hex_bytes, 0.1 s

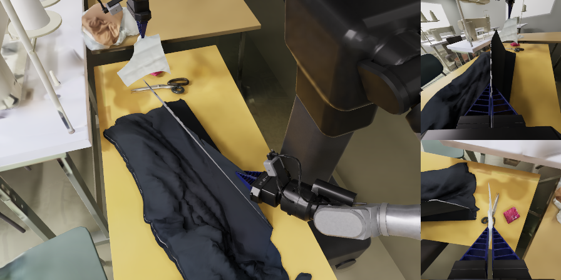R -246 633 1015, -13 99 -7, -47 0 89, 9. L 81 765 514, -76 21 61, 64 10 76, 4. Camera 904, 0 77 64, 100 0 0

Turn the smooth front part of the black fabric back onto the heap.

800800800800800800FFF7CD7978387D879F734FFF
